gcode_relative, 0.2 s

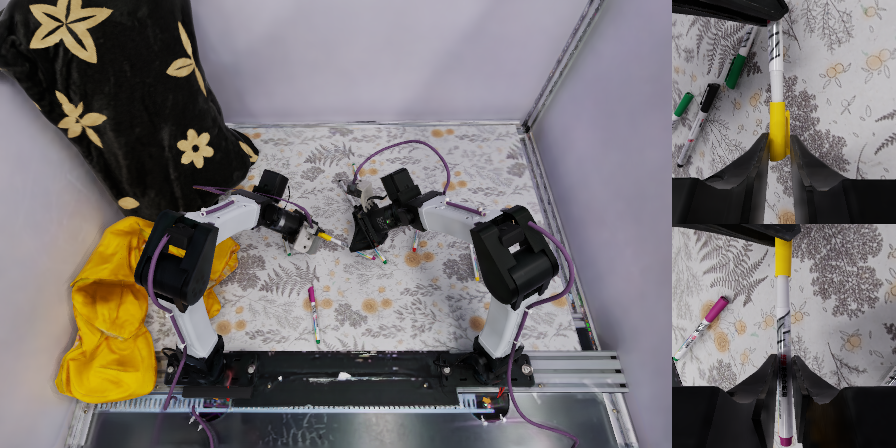R 287 -18 78, 2 79 -62, 77 -41 -50, 9. L 318 68 75, -7 -80 -59, -75 43 -50, 13. Camera -170 11 972, 50 2 -87, 0 -100 -2

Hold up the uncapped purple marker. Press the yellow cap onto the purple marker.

T1 G91 G1 X-0.4 Y-0.1 Z-0.4 A-0.3 B0.1 C-0.1 S0.0
T2 G91 G1 X-3.5 Y-6.6 Z-0.8 A-0.4 B0.1 C0.7 S0.0
